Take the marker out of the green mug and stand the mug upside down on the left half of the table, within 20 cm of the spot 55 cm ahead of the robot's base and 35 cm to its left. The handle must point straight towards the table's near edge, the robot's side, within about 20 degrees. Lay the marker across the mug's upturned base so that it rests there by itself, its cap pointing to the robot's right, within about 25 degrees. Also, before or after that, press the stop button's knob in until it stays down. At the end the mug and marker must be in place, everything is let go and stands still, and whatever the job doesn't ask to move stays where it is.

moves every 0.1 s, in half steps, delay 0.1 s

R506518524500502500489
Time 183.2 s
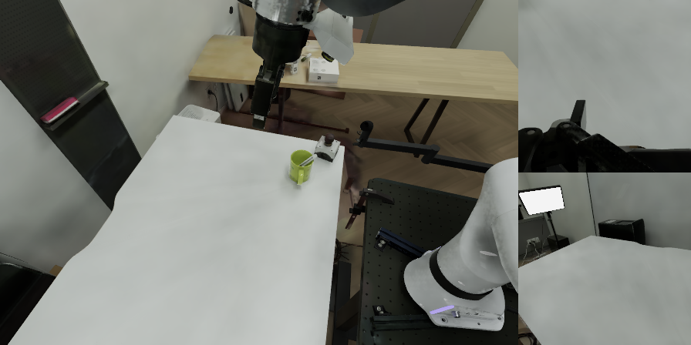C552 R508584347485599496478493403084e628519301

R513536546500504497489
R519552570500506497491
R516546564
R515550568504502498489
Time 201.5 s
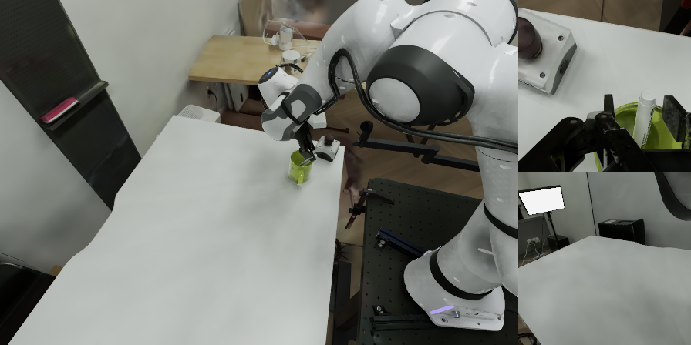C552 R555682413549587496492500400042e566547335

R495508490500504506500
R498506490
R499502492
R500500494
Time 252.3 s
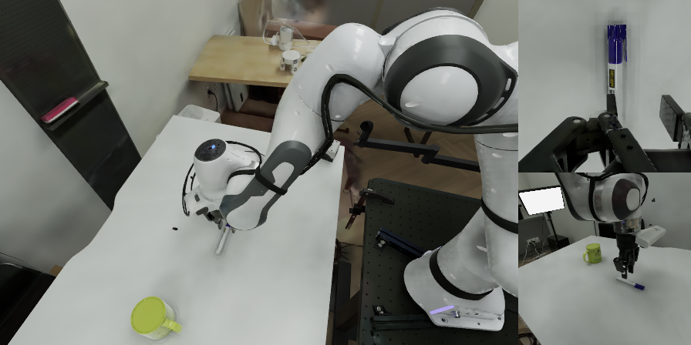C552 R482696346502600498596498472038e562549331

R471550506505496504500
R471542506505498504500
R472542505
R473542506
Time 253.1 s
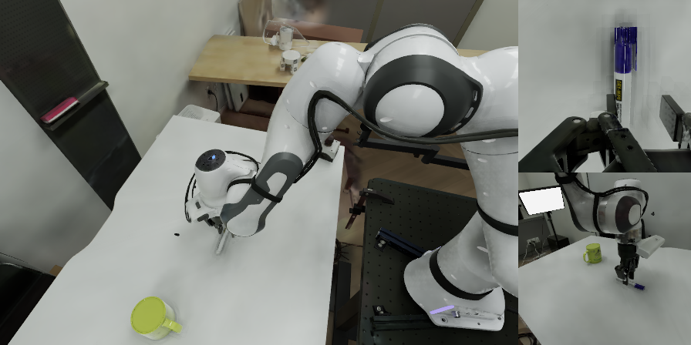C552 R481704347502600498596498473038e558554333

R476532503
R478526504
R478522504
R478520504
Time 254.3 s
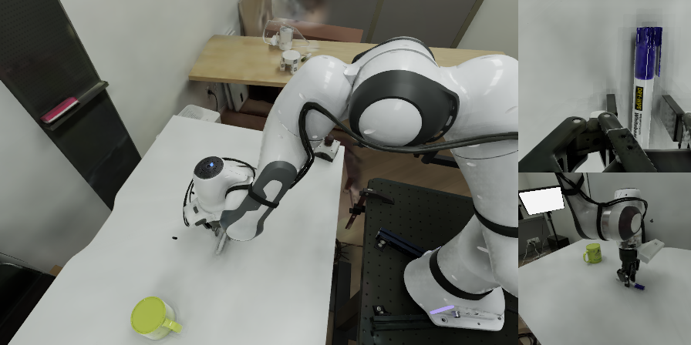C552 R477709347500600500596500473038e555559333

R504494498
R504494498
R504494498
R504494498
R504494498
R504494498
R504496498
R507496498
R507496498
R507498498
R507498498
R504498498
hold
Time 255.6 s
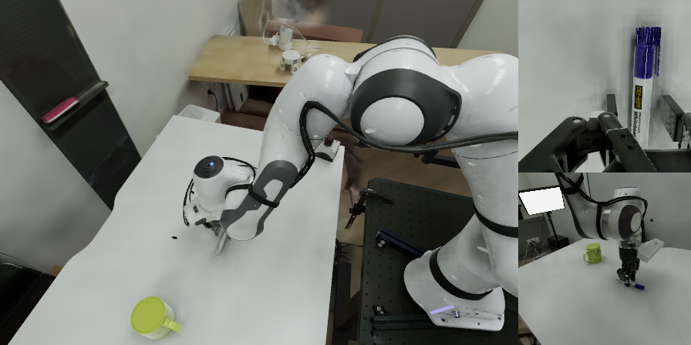C552 R478708347500600500596500473038e555559333

hold
hold
hold
R500502500498500499462
R500502500498500499462
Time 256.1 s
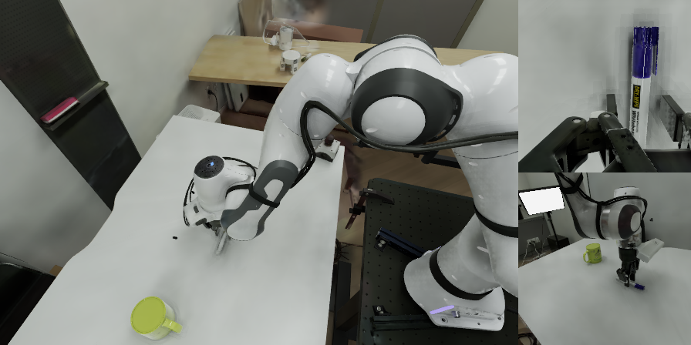C552 R478708347500600500596500473036e555558333

R500502500498500499465
R500502500498500499475
R500500500500500500485
R500500500500500500485
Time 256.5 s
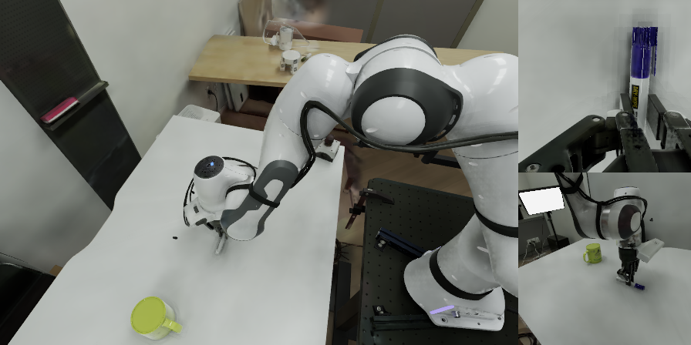C552 R478708347500600500596500473015e556558333

R500500500500500500485
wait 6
R500454500
R500406500
R487368481
R482346460
R476370436
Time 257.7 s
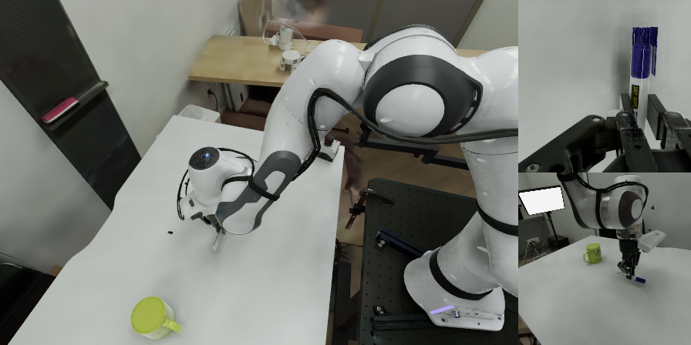C552 R476698347500600501596500473015e559553332

R472406420
R470440413
R475472431
R470484431
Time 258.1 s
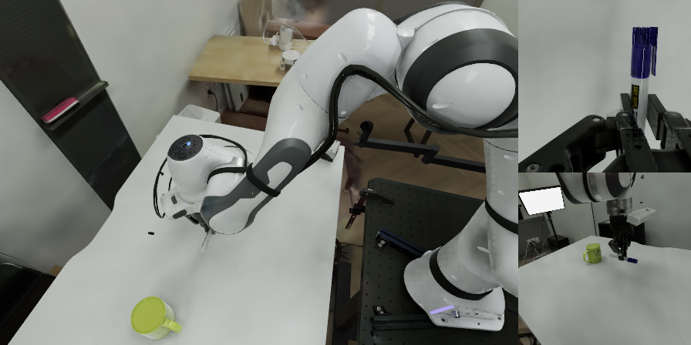C552 R471682337500600501597500474015e563545326

R461486432
R449480424
R455482436
R449484431
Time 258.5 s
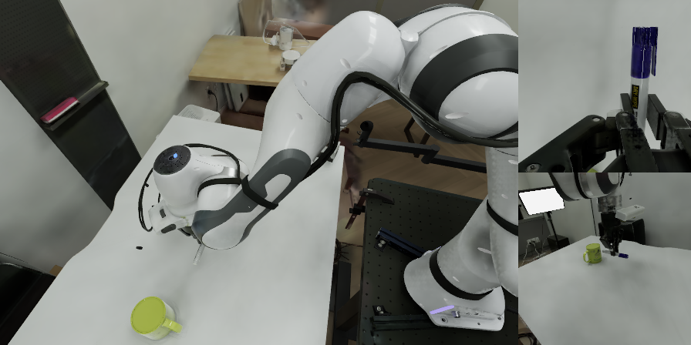C552 R467680327501600501597500474015e562544322

R446488429
R439488421
R447494433
R443500429
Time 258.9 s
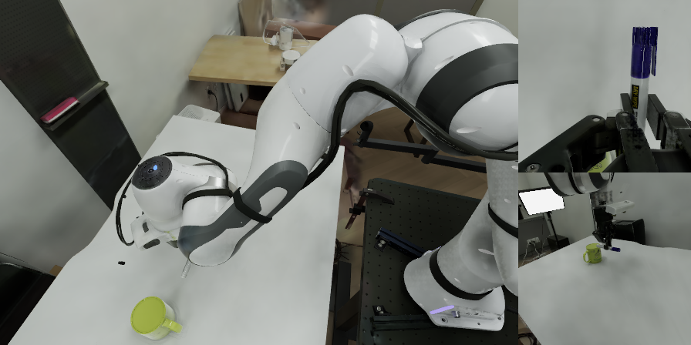C552 R462676318500600502597500474015e560544318

R440504426
R433506418
R443508432
R441510427
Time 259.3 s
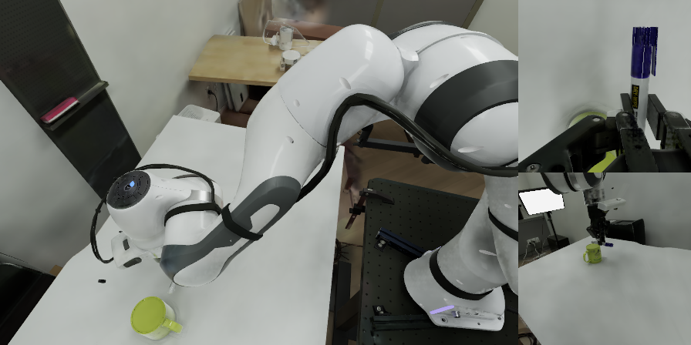C552 R457674307500600502597500474015e558546314

R438510425
R434510421
R440512432
R443512437
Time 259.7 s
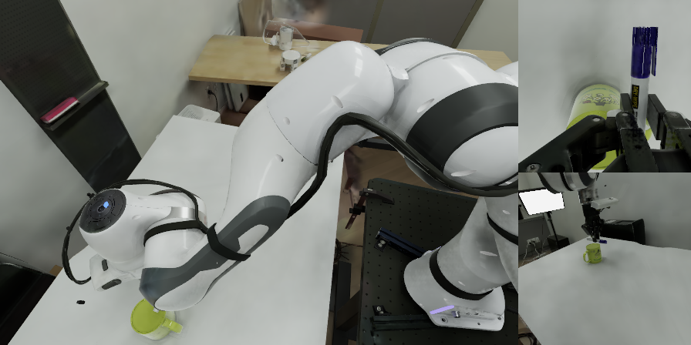C552 R451673297500600502597500474015e554549311

R448514447
R453514454
R456514459
R461516463
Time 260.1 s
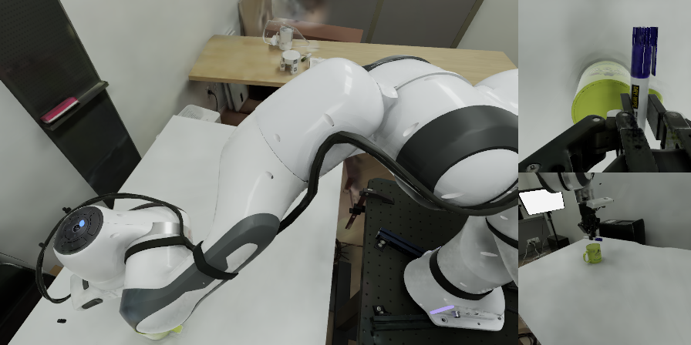C552 R446672290500600501597500474015e551553308

R464516468
R467516471
R469516475
R470514477
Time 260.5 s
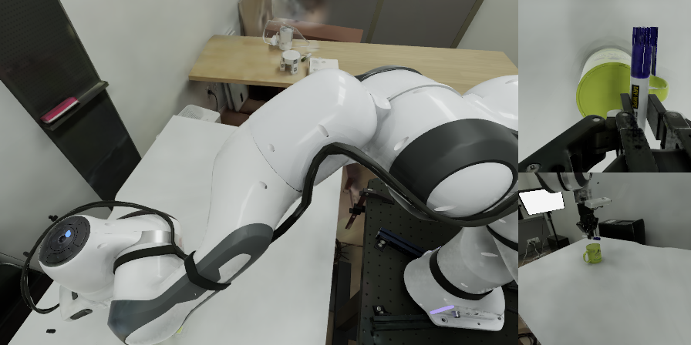C552 R444672286501600501597500474015e550555306

R471514475
R473514479
R478516483
R481516489
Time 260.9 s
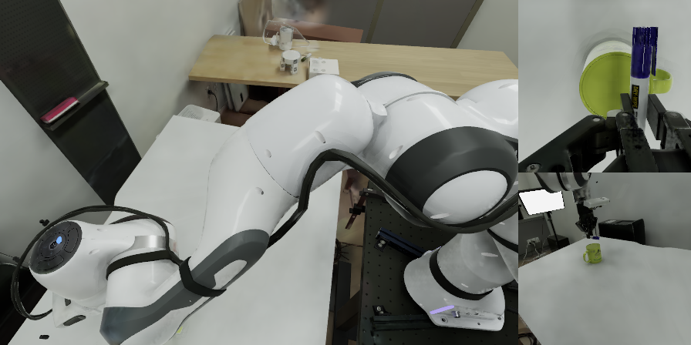C552 R442672284501600501597500474015e549556305

R482516493
R482516493
R482516493
R484514494
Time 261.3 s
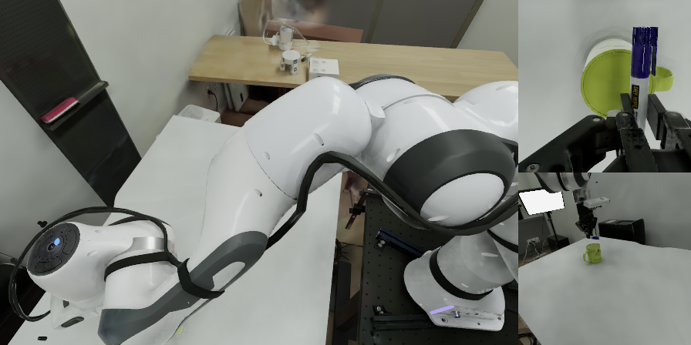C552 R441672283500600500596500474015e548557305

R488512495
R493506499
hold
R500496503
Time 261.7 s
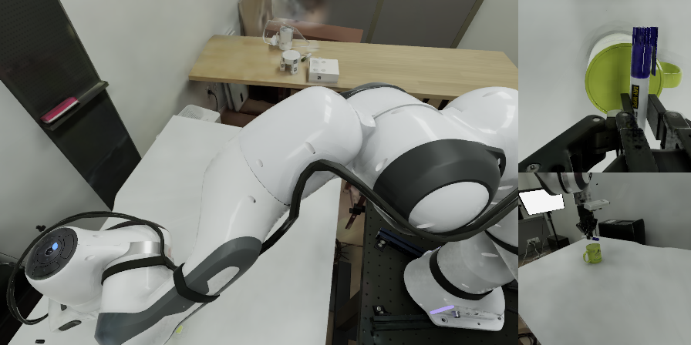C552 R440674282500600500596500473015e547560305

R502496504
R503496503
R504498501
R504498501
R504498501
R504498501
R504496501
R504496501
R504496501
R504496501
R504496501
R504498501
R504498501
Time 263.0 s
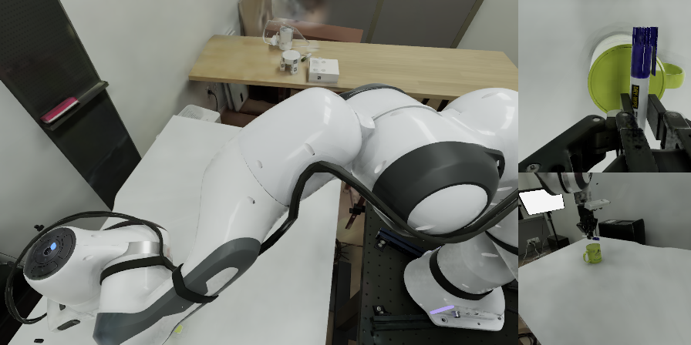C552 R439674283500600500596500473015e547560304

R504500501
R506500500
hold
hold
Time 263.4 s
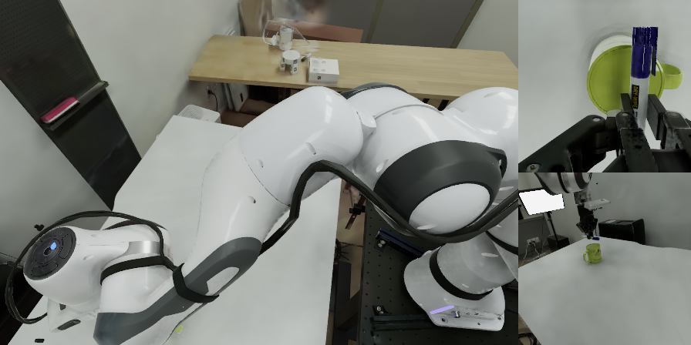C552 R440674283500600500596500473015e547559304

hold
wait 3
R493518505
R492532509
R489540512
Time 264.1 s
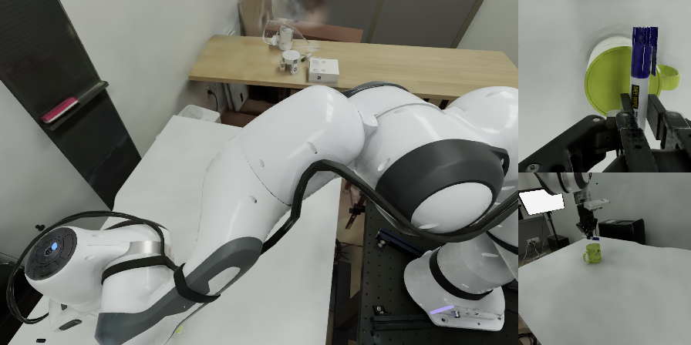C552 R440674283501600501596499473015e547559304

R485546508
R480546504
R477538502
R476536497
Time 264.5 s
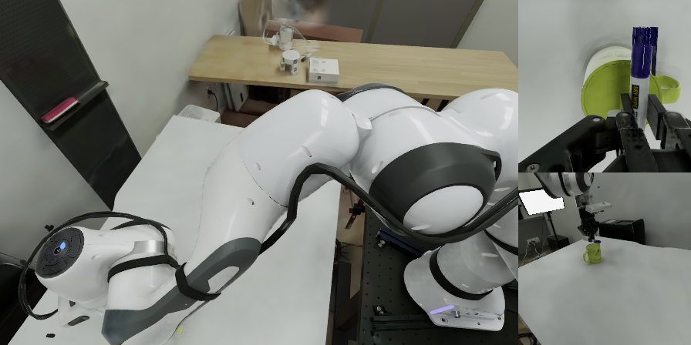C552 R442678285502600501596498472015e546560305

R474532496
R474534496
R474534496
R473534495
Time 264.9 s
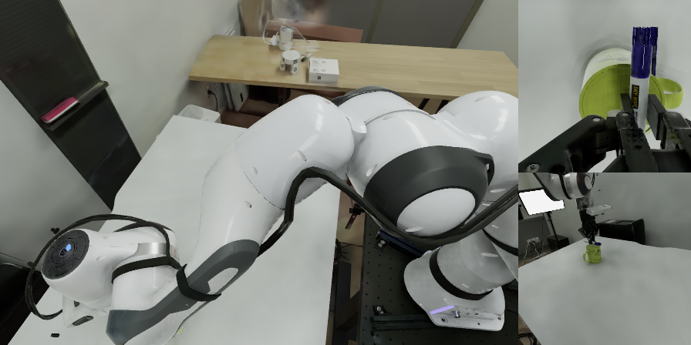C552 R442680286502600501596498472015e546562305

R473528495
R473524495
R471518496
R471516496
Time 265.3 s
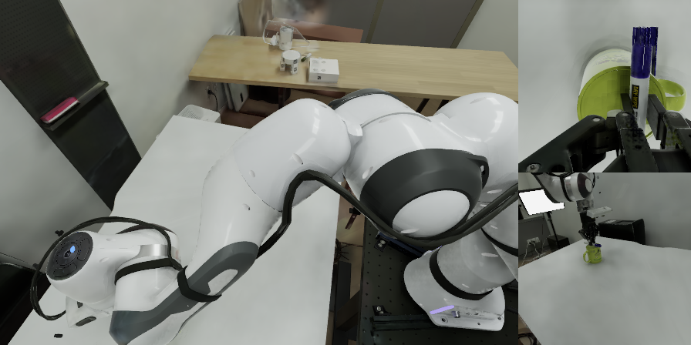C552 R442682285503600501596498472015e545563305

R471516496
R471516496
R476516497
R481514497
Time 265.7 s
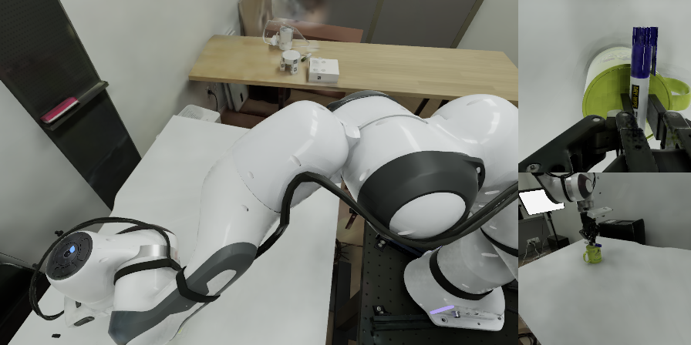C552 R440683285501600500596499472015e545564305

R489508498
R494502500
hold
hold
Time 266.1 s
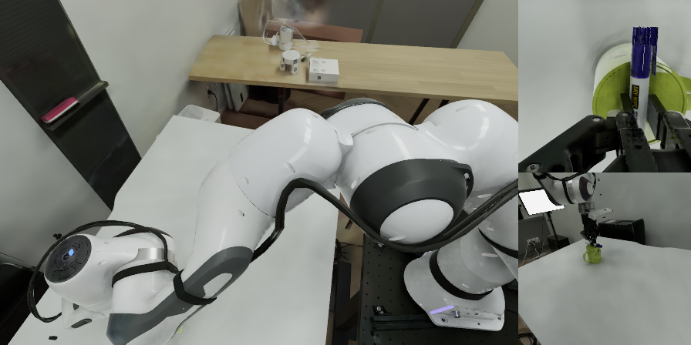C552 R438685285500600500596500473015e544566305

R504498501
R504498501
R504498501498502499522
R504498501498502499522
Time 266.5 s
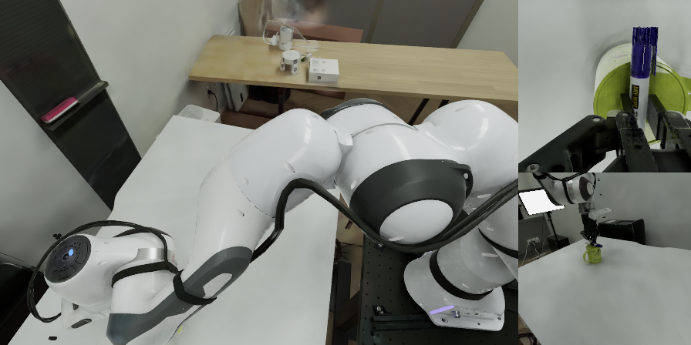C552 R438685285500600500596500473015e543566305

R504498501498502499522
R504498501498502499513
R504498501
R506498500
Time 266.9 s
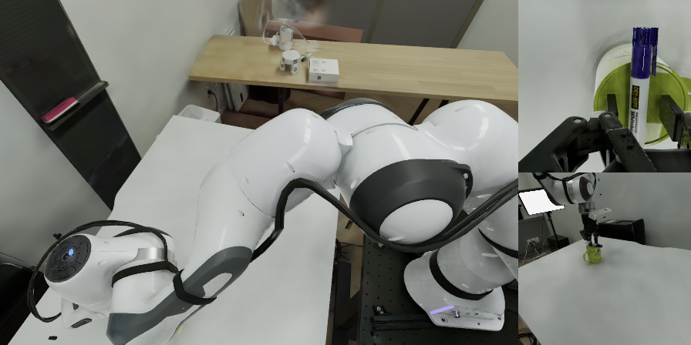C552 R438685285500600500596500473037e543566305

R506498500
R505498497
R505498497
R507498495
R507498495
R507498495
R505462497
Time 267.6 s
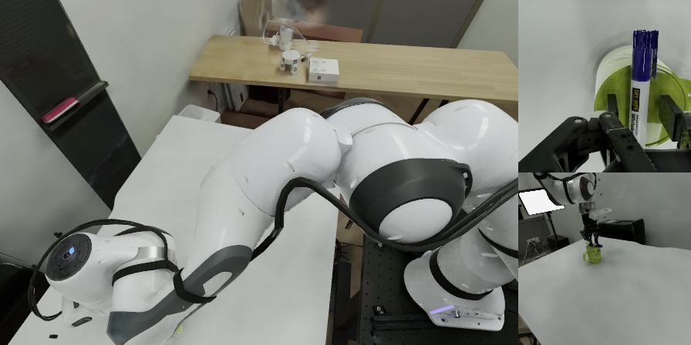C552 R438685285500600500596500473036e544566305

R504424498
R504390501501500498526
R506366502501500498526
R507358504501498498540
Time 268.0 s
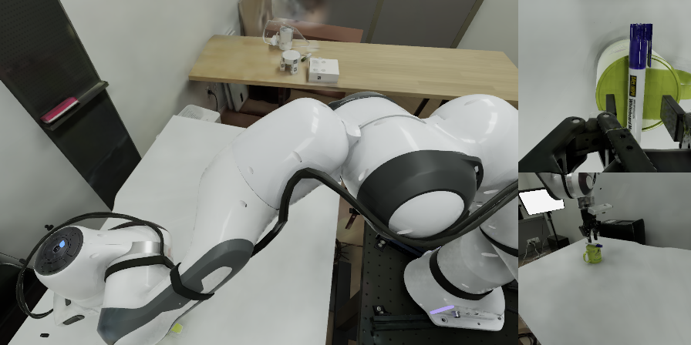C552 R437677285500600499596500472044e545563305

R510362504501498498536
R512406505501498498527
R510448506501498498518
R509482505501496498509
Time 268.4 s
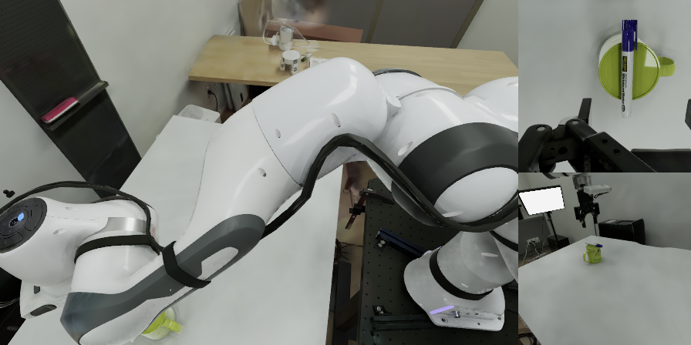C552 R437658285499600500596501471080e550555305

R509502505
R507506504
R505502504
R502498504
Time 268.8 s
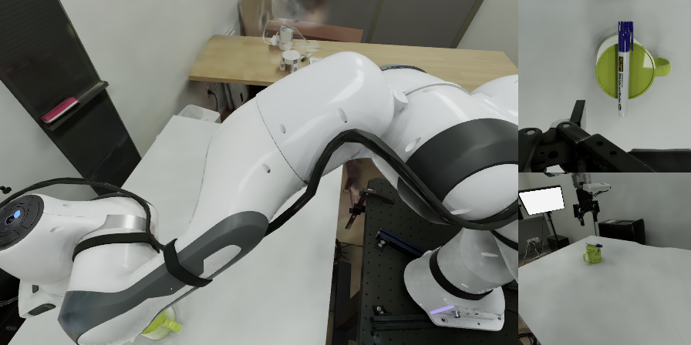C552 R438657285500600500596500472085e551553305

R500496503
R499496502
hold
hold
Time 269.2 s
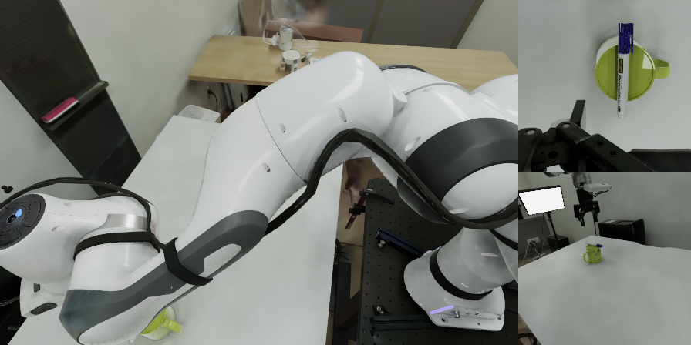C552 R438657285500600500596500473085e551553305

hold
hold
hold
hold
hold
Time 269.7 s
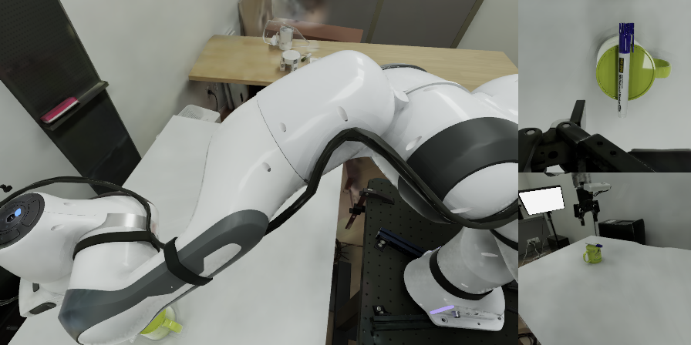C552 R438657285500600500596500473085e551553305

hold
hold
hold
hold
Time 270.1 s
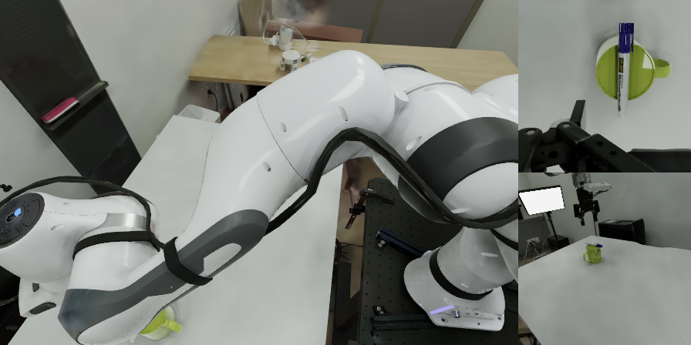C552 R438657285500600500596500473085e551553305

hold
hold
hold
hold
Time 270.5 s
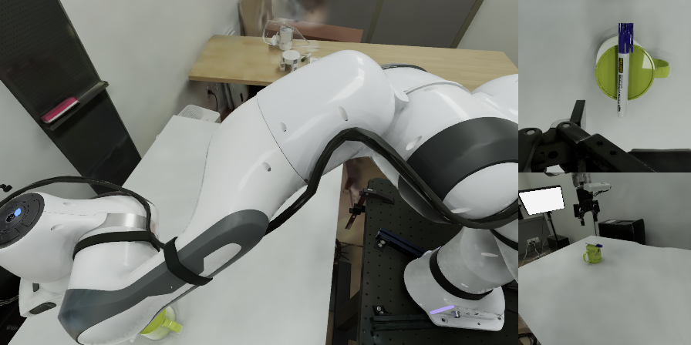C552 R438657285500600500596500473085e551553305

hold
hold
hold
hold
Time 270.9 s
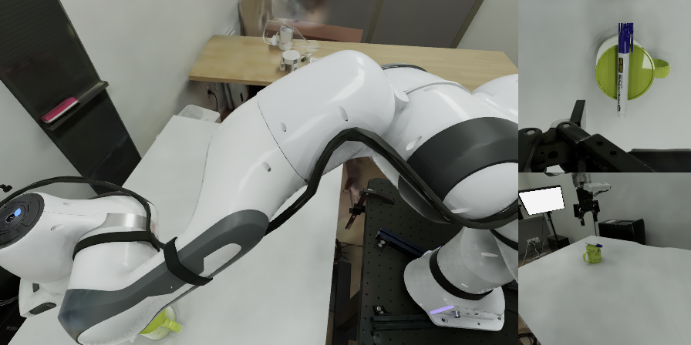C552 R438657285500600500596500473085e551553305

done
